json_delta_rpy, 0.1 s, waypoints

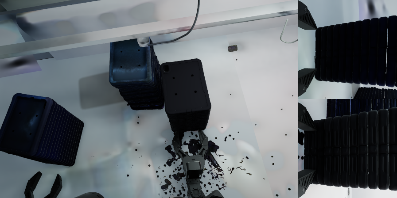R 377 95 35, 87 43 -23, 45 -89 0, 83. L -3 570 27, 92 25 -31, 27 -96 0, 81. Camera 135 55 960, 31 25 -92, 39 -92 -12

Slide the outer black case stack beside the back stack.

{"right": {"position": {"x": 26.4, "y": 8.8, "z": -1.2}, "rotation": {"roll": -0.5, "pitch": -0.1, "yaw": -0.3}, "grip": 0.75}, "left": {"position": {"x": -0.5, "y": -0.2, "z": -0.5}, "rotation": {"roll": 0.1, "pitch": 0.5, "yaw": -0.7}, "grip": 0.75}}
